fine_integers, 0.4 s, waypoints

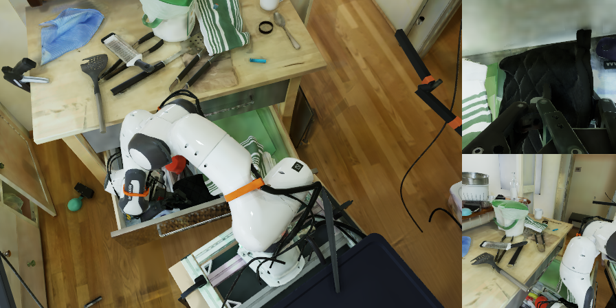R 319 132 -370, -45 -60 -66, 19 66 -73, 38. Camera -179 247 1040, 37 -25 -89, -55 -83 0
31946,13175,-37049,-5149,-25319,10529,3806

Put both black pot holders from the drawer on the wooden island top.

31962,13124,-36593,-4891,-25563,10233,98
